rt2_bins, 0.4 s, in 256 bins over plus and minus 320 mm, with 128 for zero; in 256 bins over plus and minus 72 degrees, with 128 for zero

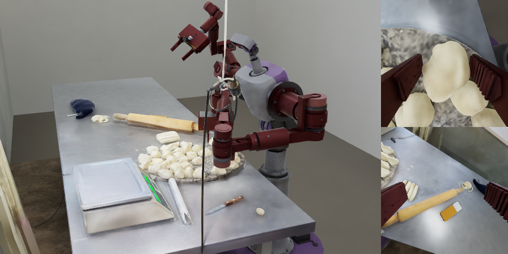R 261 -469 414, 77 3 -63, 32 -88 35, 92. L 213 -82 65, -13 -35 -93, -94 34 0, 54. Camera 978 1677 827, -32 -88 -34, -94 34 0

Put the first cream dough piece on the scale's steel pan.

0 128 128 128 128 128 128 0 128 128 134 128 128 128 111
